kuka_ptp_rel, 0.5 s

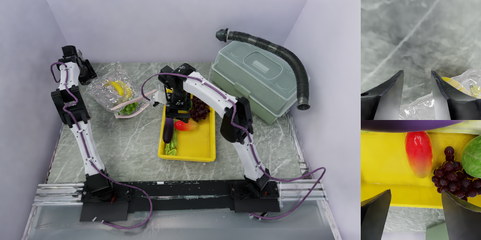R joints 45 128 126 -85 -4 -43, 303 -22 132, -2 8 -100, 100 -4 -3, 72. L joints 18 145 132 -45 9 -13, 570 451 52, 55 1 -84, 40 -88 25, 40. Camera -206 22 942, 51 -2 -86, -2 -100 1

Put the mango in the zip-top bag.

R: PTP_REL {A1 0.28, A2 -1.76, A3 -15.44, A4 13.04, A5 -0.25, A6 -5.27}
R: GRIP(64.8)
L: GRIP(40.0)
